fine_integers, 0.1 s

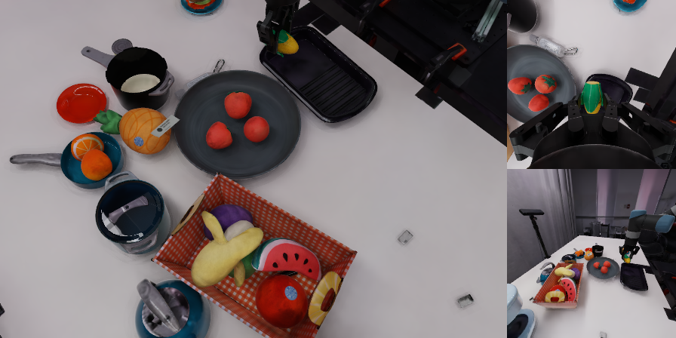R 442 -113 108, 0 0 -100, -95 -32 0, 45. Camera 884 314 753, -29 -34 -89, -75 66 0
44201,-11252,10781,-25526,18286,67,4455

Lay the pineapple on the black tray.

41925,-3898,10610,-27260,15593,63,456
